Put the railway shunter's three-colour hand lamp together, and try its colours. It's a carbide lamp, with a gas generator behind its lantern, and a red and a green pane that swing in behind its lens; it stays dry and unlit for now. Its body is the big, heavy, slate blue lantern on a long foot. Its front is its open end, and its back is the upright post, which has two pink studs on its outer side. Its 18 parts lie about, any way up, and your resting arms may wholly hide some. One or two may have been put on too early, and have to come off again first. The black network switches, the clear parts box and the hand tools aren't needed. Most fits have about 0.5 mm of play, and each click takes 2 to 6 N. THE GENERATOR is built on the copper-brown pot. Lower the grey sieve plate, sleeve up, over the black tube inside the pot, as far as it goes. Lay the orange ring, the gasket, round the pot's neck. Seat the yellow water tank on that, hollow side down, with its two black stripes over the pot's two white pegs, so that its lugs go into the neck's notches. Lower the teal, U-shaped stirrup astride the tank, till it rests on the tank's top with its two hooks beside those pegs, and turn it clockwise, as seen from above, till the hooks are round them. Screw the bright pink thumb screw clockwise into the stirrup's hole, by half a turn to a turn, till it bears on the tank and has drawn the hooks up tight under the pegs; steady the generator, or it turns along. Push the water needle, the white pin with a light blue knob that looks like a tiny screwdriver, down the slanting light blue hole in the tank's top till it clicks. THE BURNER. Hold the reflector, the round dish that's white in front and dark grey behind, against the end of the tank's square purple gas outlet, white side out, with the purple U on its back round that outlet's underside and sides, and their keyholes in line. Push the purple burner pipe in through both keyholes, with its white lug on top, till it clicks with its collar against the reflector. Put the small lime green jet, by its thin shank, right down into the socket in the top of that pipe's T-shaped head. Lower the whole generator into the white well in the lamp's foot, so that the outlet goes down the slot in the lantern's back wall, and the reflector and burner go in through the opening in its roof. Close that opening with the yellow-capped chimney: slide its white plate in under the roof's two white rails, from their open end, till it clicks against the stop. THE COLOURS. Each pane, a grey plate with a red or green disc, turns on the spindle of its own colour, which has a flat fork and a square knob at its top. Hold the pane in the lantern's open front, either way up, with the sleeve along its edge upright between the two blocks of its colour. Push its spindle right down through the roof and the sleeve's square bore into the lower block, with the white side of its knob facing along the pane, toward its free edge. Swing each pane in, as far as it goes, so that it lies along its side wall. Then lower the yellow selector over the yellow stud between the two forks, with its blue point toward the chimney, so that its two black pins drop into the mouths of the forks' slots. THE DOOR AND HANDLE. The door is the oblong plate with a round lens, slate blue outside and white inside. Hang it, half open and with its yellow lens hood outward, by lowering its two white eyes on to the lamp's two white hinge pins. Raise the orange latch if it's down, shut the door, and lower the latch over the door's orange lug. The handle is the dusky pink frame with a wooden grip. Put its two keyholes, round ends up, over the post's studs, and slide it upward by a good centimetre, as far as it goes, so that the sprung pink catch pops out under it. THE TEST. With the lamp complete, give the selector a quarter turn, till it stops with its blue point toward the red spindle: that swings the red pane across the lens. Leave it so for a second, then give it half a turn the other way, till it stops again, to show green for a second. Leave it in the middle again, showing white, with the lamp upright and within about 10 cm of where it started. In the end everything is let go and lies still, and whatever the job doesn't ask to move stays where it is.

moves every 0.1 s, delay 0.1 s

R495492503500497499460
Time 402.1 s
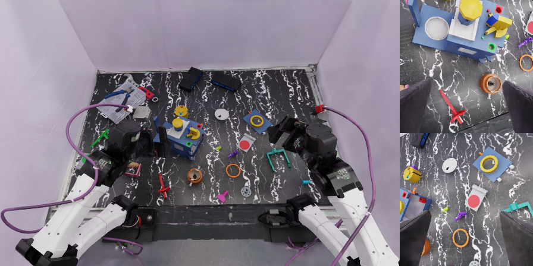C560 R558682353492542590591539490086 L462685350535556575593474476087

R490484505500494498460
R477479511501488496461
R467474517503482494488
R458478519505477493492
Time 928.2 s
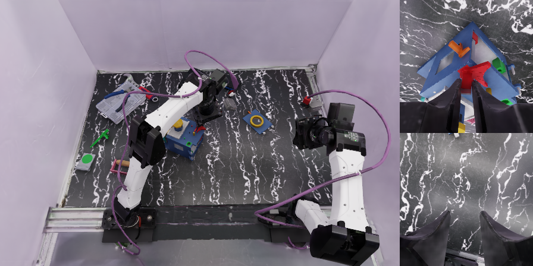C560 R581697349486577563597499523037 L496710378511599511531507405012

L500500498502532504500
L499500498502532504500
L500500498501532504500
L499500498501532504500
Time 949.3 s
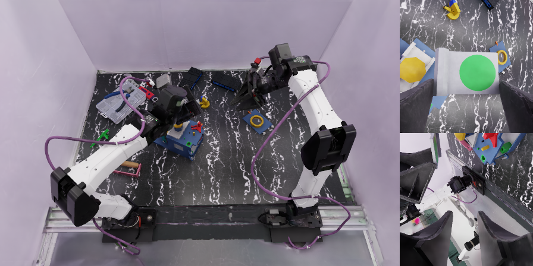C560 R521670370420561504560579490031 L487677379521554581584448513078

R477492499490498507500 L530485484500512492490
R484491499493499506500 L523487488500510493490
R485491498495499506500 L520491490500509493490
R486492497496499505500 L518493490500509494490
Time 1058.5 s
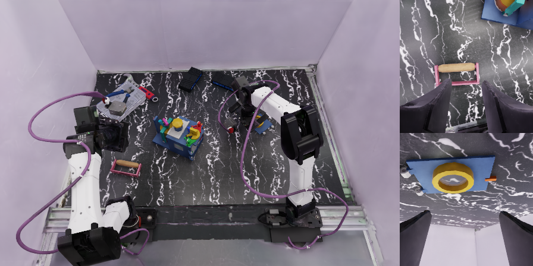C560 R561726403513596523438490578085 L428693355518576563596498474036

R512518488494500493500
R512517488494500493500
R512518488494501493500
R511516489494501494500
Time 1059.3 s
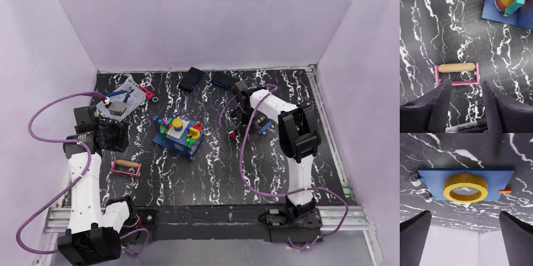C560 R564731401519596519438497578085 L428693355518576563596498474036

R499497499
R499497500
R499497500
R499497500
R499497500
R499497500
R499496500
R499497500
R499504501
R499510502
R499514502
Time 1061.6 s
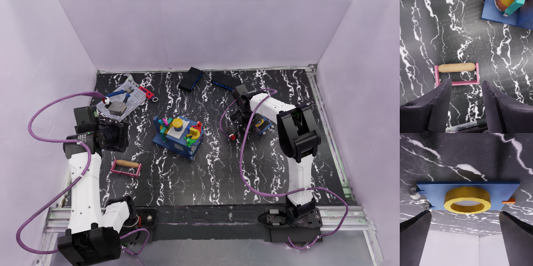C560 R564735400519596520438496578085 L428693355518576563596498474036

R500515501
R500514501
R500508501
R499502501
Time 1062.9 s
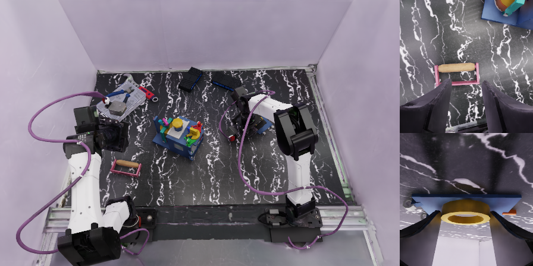C560 R564739401519597518438497579060 L428693355518576563596498474036

R500499500500500500460
R500491499
R500482500
R500475500
R500468501
R499469502
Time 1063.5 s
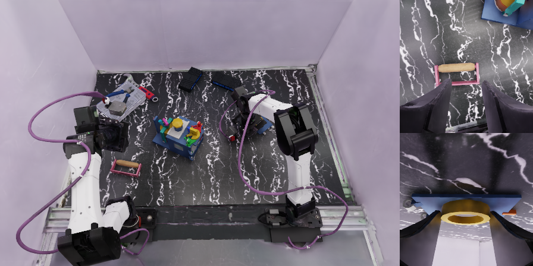C560 R564739400519597517438498579060 L428693355518576563596498474036

R498472505503500500490
R498476506504500501490
R498480506504500501490
R498481506504500501490
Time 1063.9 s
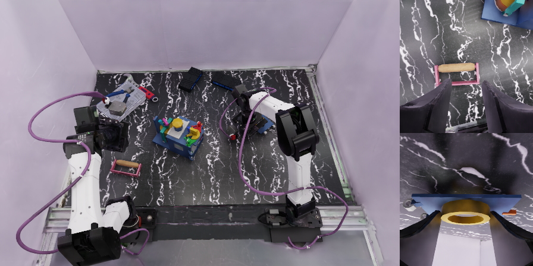C560 R565736400519597515438500579060 L428693355518576563596498474036

R498481507504500501490
R498482507504500501490
R498486506504500500490
R500494502
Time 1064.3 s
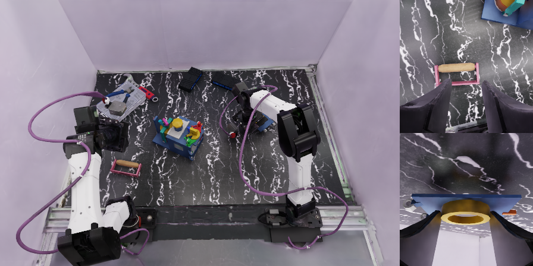C560 R564733401518597517438498579060 L428693355518576563596498474036

hold
R501503500
R501503500
R501503500
R501503500
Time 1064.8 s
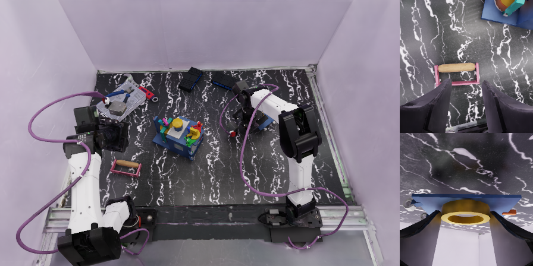C560 R564731401518597519438496579060 L428693355518576563596498474036

R500503499
R500503499
R500503499
R501504499
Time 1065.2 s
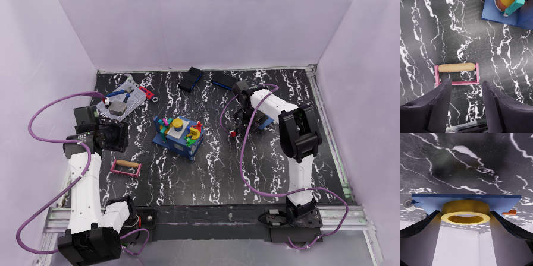C560 R564730401519596519438496579060 L428693355518576563596498474036

R501504499
R498491499501501501490
R495479499503501501490
R493466500505502501490
R491454502507503502490
R484439496513506503490
R479430489517510504490
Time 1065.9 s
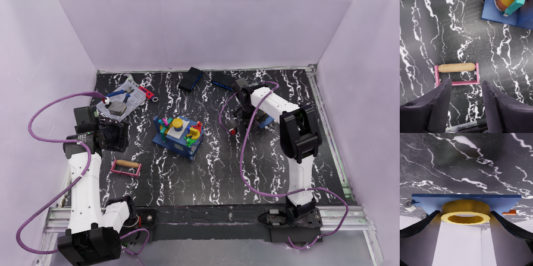C560 R564727401520596519440496580060 L428693355518576563596498474036

R476434480520514505490
R476441476522517506490
R479454475522520508490
R482465474521521508490
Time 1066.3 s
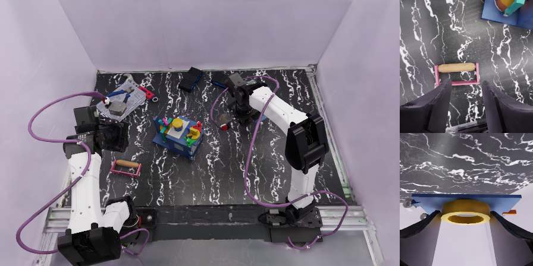C560 R556707396519592536449478583060 L428693355518576563596498474036

R485476473520521510490
R485481475520521511490
R484484476521521513490
R482483479523520516490
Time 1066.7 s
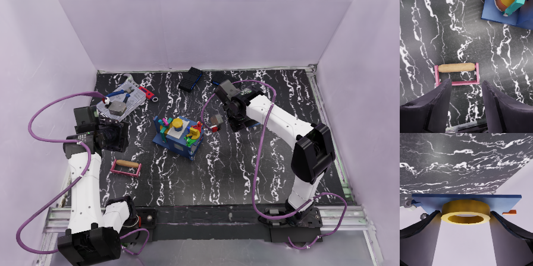C560 R550701386520586547465462585060 L428693355518576563596498474036

R481485480524520518490
R482487481523519519490
R482489483523519521490
R482491483522518522490
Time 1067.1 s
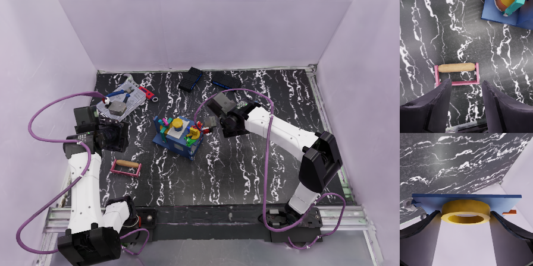C560 R544699377518579558483444581060 L428693355518576563596498474036

R482493483522518523490
R481494483522517524490
R480495484521516526490
R481496485520516527490
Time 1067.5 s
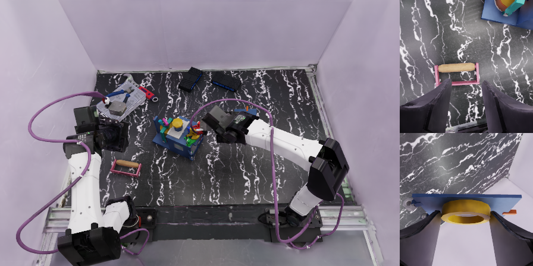C560 R539700370514572568504431572060 L428693355518576563596498474036

R481497486519516528490
R481497486519515529490
R481499486518514530490
R481499486518514530490
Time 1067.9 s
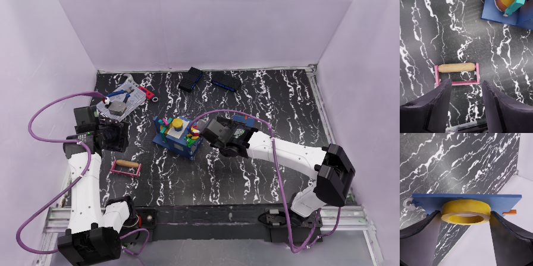C560 R534703364510565575524425562060 L428693355518576563596498474036

R480498487517513531490
R480499488516513532490
R481500488515512533490
R481500488514512534490
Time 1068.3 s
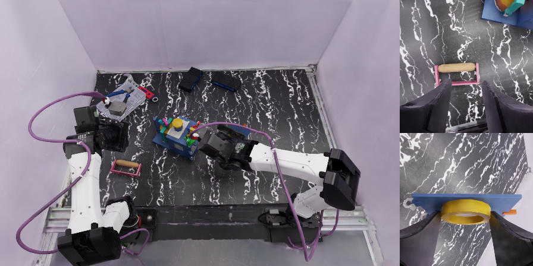C560 R528707358503556583548427548060 L428693355518576563596498474036

R481499489513512534490
R480499489512511535490
R480500489512511535490
R481501489511510535490
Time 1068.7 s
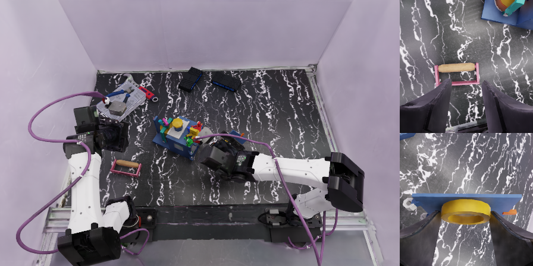C560 R522711353497549587569438538060 L428693355518576563596498474036

R480500490510510536490
R481499491509509536490
R480498493508509537490
R480498493508508537490
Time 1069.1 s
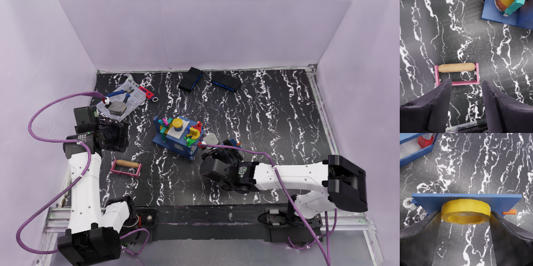C560 R517715349491542590585456529060 L428693355518576563596498474036

R478499496507508537490
R477499498507507537490
R476499507506506533490
R476500514506505527490
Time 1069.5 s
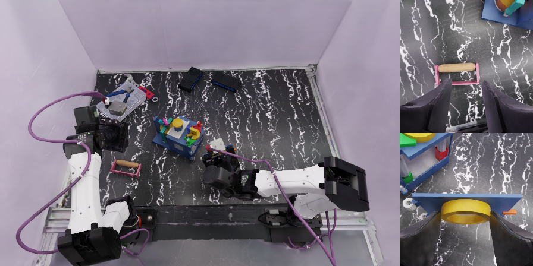C560 R510717347485535593595479523060 L428693355518576563596498474036

R478500517505504521490
R483498515505503517490
R487496514504502513490
R488496511503501509490
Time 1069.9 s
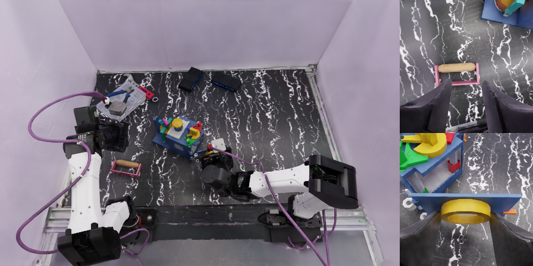C560 R504719350483529594598494520060 L428693355518576563596498474036

R489497510502500507490
R489498510502500505490
R487497510502499504490
R485496509502499504490
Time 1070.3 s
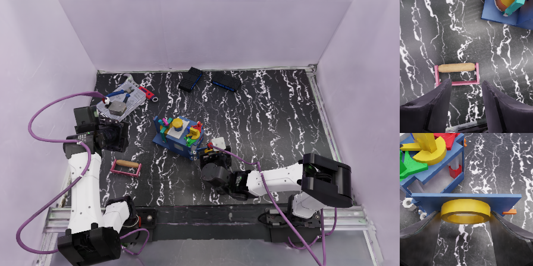C560 R503720353484528595598497518060 L428693355518576563596498474036

R485494508502498505490
R486490507502498506490
R488489506502498506490
R489490505502498505490
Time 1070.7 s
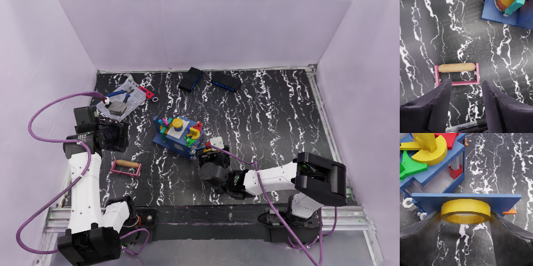C560 R502721354484528595598496517060 L428693355518576563596498474036

R489490504501498505490
R489490504501498505490
R490491503501498504490
R493494502501499503490
